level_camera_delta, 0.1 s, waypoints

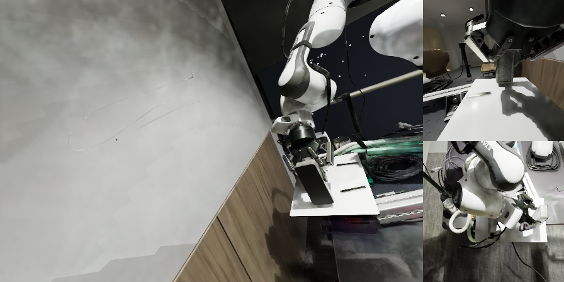R 166 308 447, -37 63 -68, -85 7 53, 50. Camera 437, -9 17 98, 89 45 0

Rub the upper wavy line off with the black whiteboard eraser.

R494501503501499502460
